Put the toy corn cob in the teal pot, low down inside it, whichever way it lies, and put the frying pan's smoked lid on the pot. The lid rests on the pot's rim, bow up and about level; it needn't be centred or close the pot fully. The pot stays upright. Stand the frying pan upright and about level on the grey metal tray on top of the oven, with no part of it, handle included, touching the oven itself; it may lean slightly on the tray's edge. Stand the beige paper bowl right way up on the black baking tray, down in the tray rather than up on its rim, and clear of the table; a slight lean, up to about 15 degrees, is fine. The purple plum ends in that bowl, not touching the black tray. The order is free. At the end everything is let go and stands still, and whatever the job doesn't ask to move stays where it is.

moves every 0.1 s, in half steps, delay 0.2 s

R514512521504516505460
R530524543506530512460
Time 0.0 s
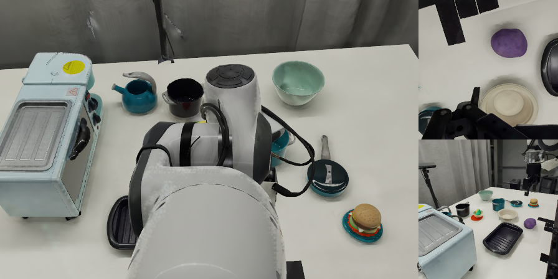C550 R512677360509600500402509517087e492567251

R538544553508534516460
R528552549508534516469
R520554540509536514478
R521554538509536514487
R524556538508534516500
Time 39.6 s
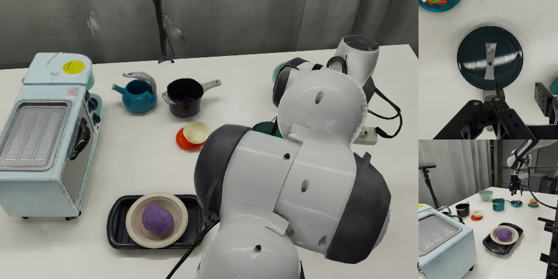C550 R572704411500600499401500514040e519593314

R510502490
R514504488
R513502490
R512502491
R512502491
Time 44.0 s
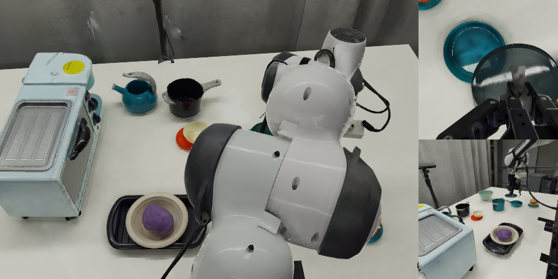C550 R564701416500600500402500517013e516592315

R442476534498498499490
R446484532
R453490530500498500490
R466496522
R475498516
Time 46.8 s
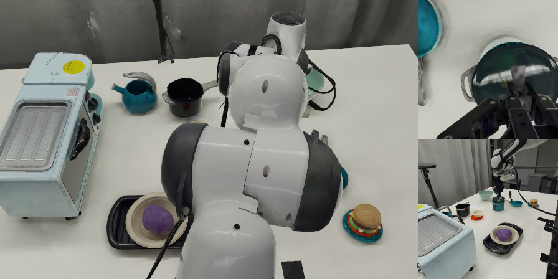C550 R539703432500600499401500514013e509597323

R502514501
R500516500
R500516500
R502510501
R502504501
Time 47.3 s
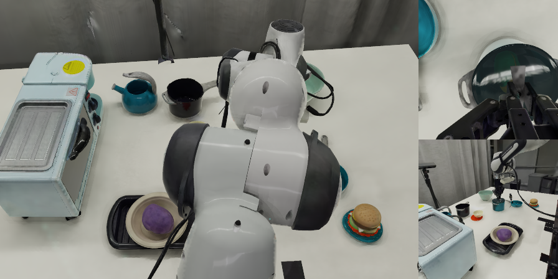C550 R539708432500600499401500514013e509599324

R502504501500500500521
R502504501500500500521
R502504501500500500521
R499500502500500500513
R497500500500500500505
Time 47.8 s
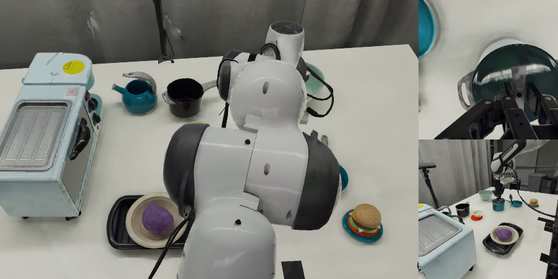C550 R539708432500600499401500514025e509599324

R500500500
hold
hold
hold
R510472497504500501500
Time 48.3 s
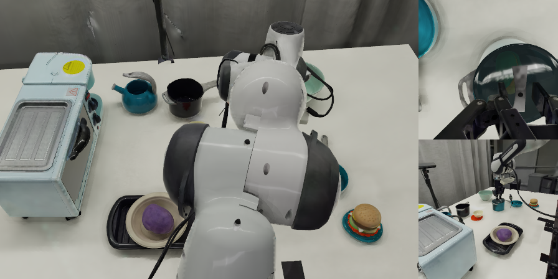C550 R539708432501600499401501514034e509599324

R524446495507500500500
R548450486510500500500
R560480480513500500500
R568510483514500498500
R568510483514498498500
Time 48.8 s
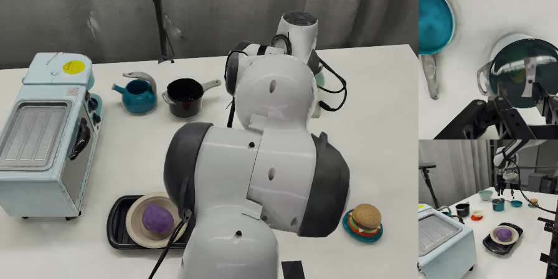C550 R546700431501600505401500515034e511594320

R565504484513498500500
R565508484513500500500
R565516484513500500509
R555516486513500500509
R536510492510500500507
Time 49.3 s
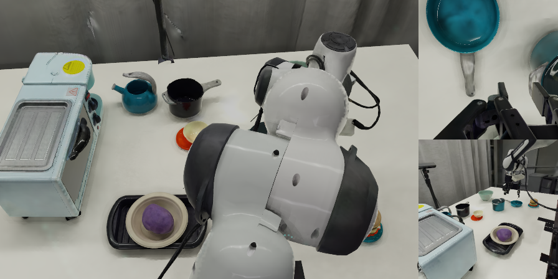C550 R565703426503599516401501514035e516593316

R528510493507498500500
R522510497507498500500
R529514494507500500500
R525512494506500499500
R514506498
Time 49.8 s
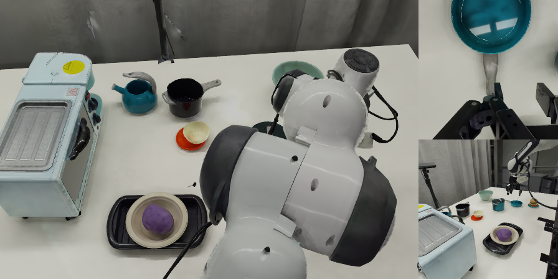C550 R575706424503597524401500514044e521593314

R511504498
R512506497503500500500
R514508498
R511508498
R511508498
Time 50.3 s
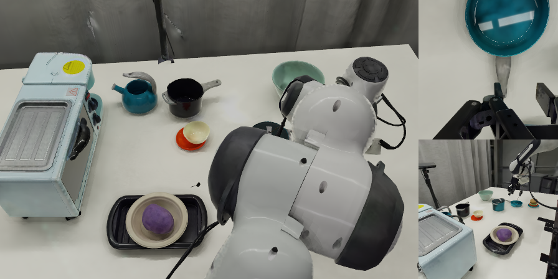C550 R579707423504596526401501514044e523594314

R507504500
hold
hold
hold
hold
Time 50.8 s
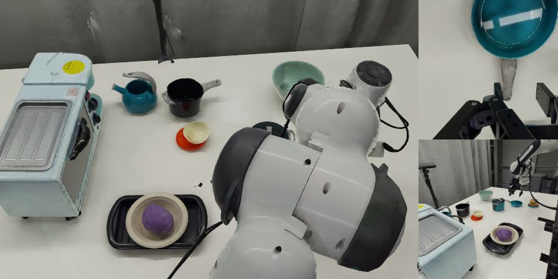C550 R581709423504596526401501514044e524595314

hold
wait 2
R504526511502502501500
R507550520
R507546520
R504536511
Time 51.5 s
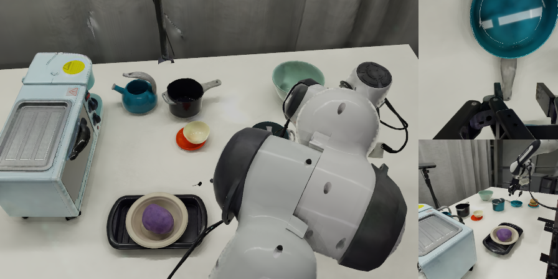C550 R581711424504596527401500515044e524596315

R499526502
R500538500
R502534501
R502522501
R499514502
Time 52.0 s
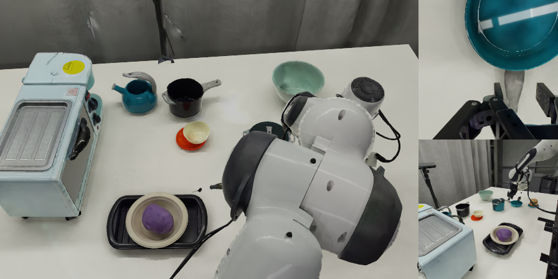C550 R581722425504596527401500515044e527603319

R500518503
R500518503
R502514501
R502512501
R502510501
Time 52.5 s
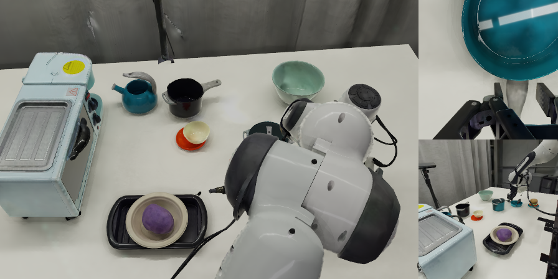C550 R581726425504596527401500515044e528606321

R502508501
hold
R500500503500500500460
R499500502500500500460
R500500500500500500460
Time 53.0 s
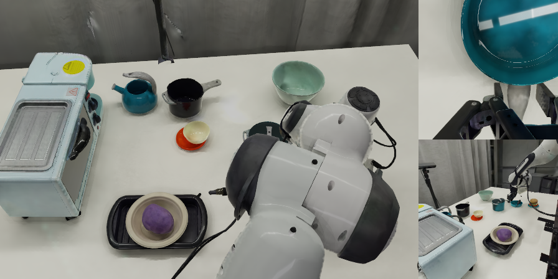C550 R582728425504596527401500515042e528607321

R500502500500500500468
R500502500500500500474
R500500500500500500474
R500500500500500500474
hold
R496468499
R493436500
R467402498
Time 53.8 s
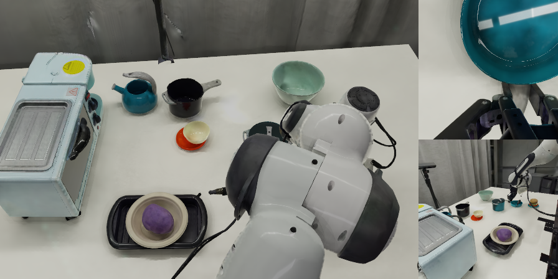C550 R582728426504596527401500515026e528606321

R442398497497498500490
R418412496
R412424494498498499490
R410436493
R409442494
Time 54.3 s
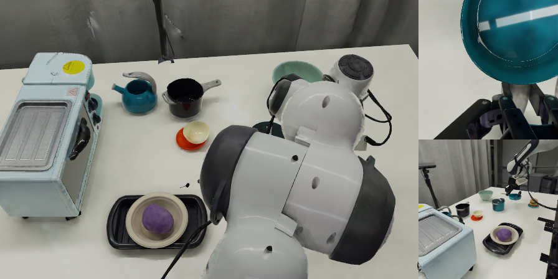C550 R569705427503596527401499513026e519593314

R421456495500500500490
R432466494
R442472494500498497490
R437470497
R431470498
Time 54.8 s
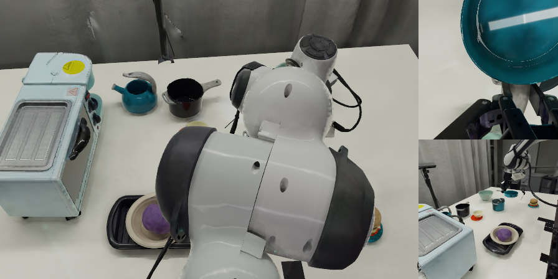C550 R548693426502596528401499512026e509583307

R436472495
R436474495500500500490
R434474495
R432476497500498500490
R435476496
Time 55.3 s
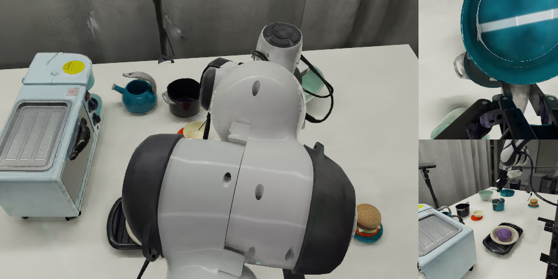C550 R530686427502596528401499511026e503579303

R435478496
R435478496
R432480497
R432480497498498499490
R434480495
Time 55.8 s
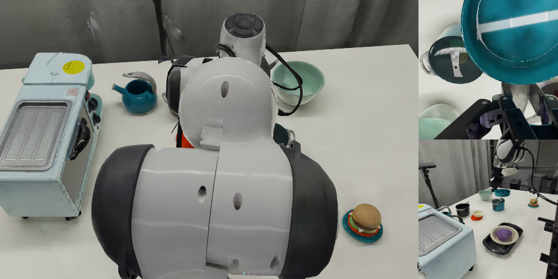C550 R512681427502596528400499510026e497576299

R434480498
R434480498
R434482498
R434482498501498498490
R434482498
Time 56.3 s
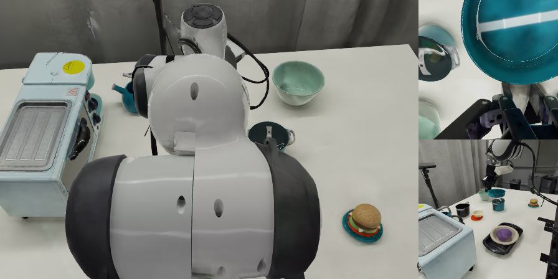C550 R494677427501596527400499508026e493575297

R434484498
R434484498
R433484499
R433484499498498499490
R433486499
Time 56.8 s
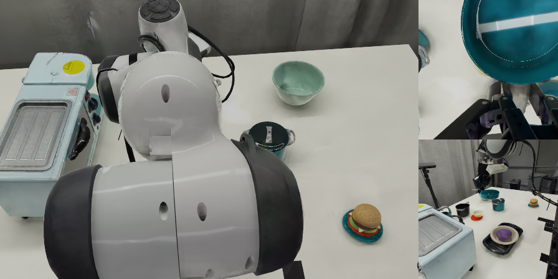C550 R476673427501596528400499507026e489574296

R436486502
R433488502
R432488501
R433488502501498498490
R434488501
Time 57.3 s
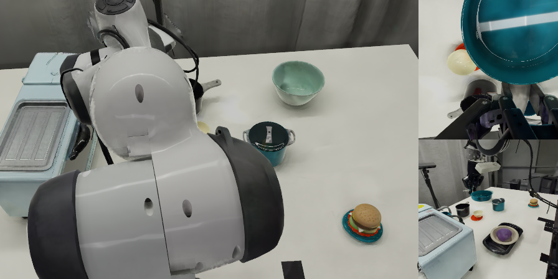C550 R457670427501596527400499506026e486575297

R434490501
R432490501
R432490504
R432490504500500497490
R433490502
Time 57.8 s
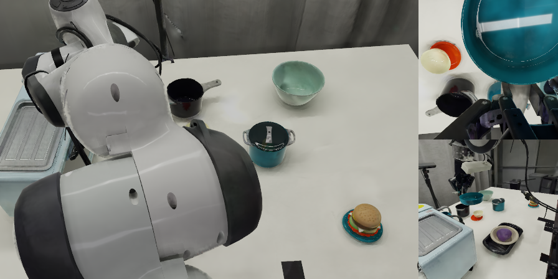C550 R439668427500596528400499504026e482577300

R432490501500500500490
R433492502
R433492502501498498490
R432492504
R430494503
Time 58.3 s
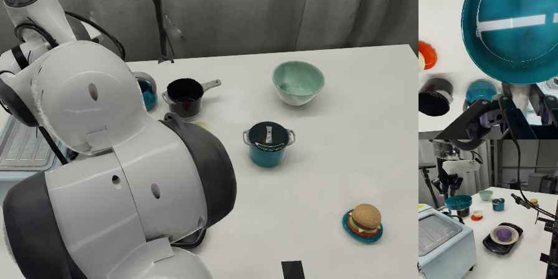C550 R421666427500596528400499503026e476581305

R438496503
R446496502
R459494502
R468496503
R475498504
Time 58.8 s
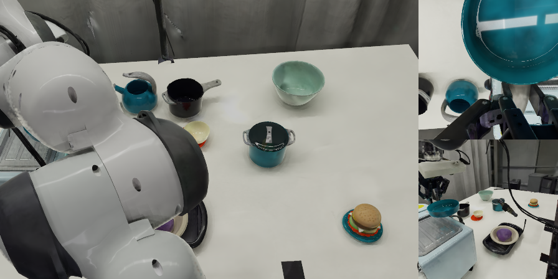C550 R404665427500596528400499502026e470585309

R478500503
R482498501
R484498501
R487498500
R489496502
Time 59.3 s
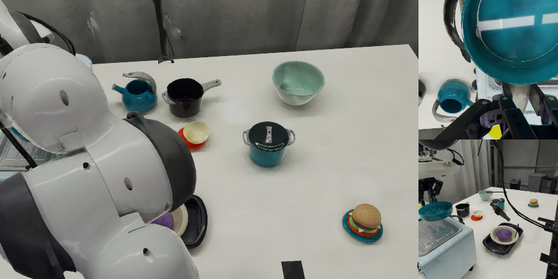C550 R397665427500596528400499502026e467588312

R489496502
R489498502
R494498501
hold
R503496500
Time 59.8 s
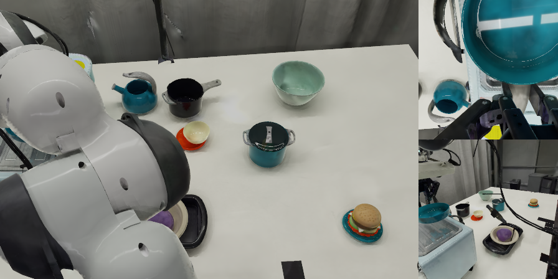C550 R394666427500596528400499502026e466590313

hold
hold
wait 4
R481516496500498500490
R464530491
R462534491
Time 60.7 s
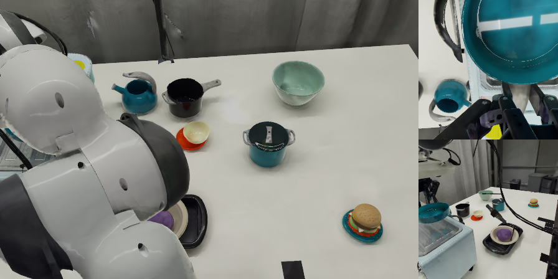C550 R394665427501596528400500502026e465590313

R483530500
R499524504
R500528503
R496524502
R496518502
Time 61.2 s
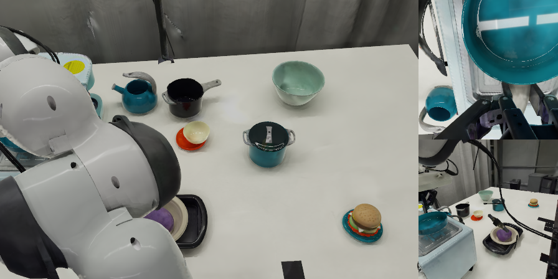C550 R389673425501596528400500502026e463592314

R498514503
R499516502
R499516502
R497514500
R496508502
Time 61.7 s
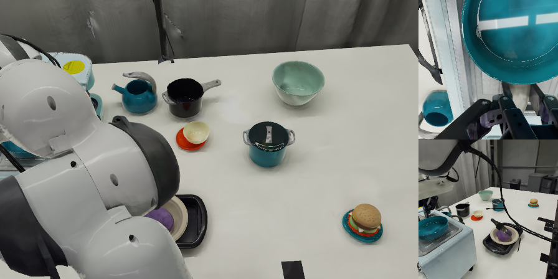C550 R389678425501596528400500502026e462593315

R498504503
R500500503498500499516
R499500502498500499516
R498500503500500500516
R498502503500498500510
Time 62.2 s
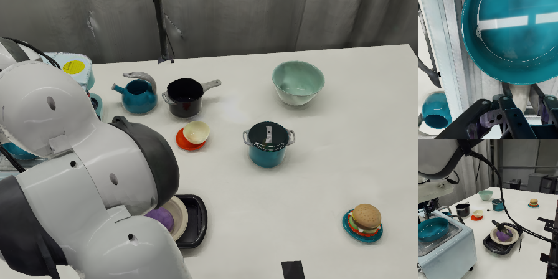C550 R389679425501596528400500502029e462594315

hold
hold
hold
hold
hold
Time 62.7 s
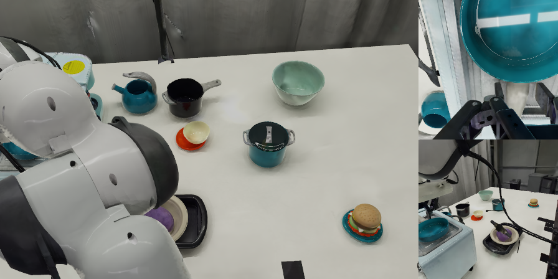C550 R388679426501596528400501501042e462594315

R498466499
R498434499
R501408496499500502540
R502412494499500502540
R501456498500500500540
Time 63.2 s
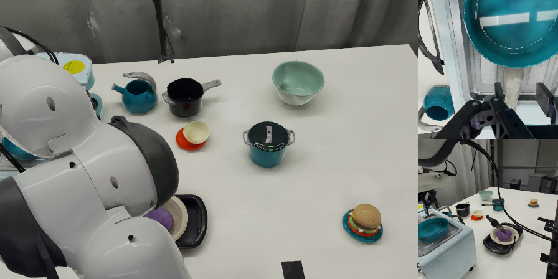C550 R388670426501596528400500501044e462593314

R500490500498500499534
R499510502498500499526
R499502504500500500517
R502496501500500500509
hold
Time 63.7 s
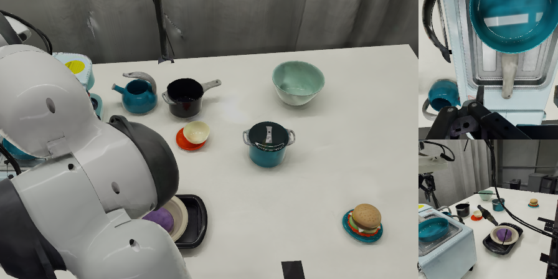C550 R388662425501596527400500501083e462592313

hold
hold
hold
hold
hold
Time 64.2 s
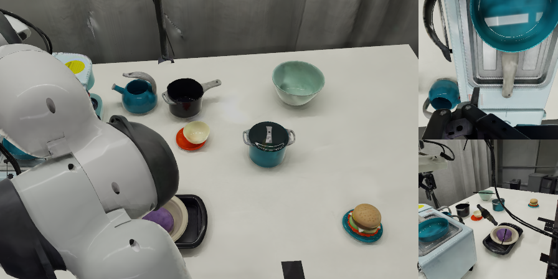C550 R388662425501596527400501501088e462592313

hold
hold
hold
hold
hold
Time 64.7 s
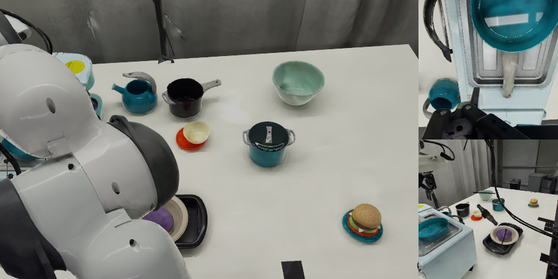C550 R388662425501596527400501501088e462592313

hold
hold
hold
hold
hold
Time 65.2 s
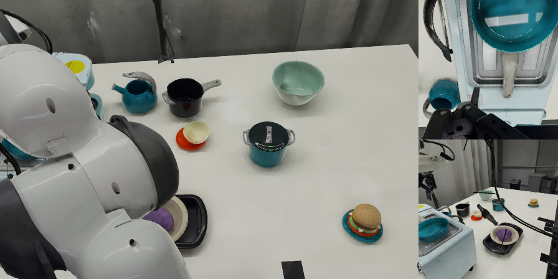C550 R388662425501596527400501501088e462592313

done
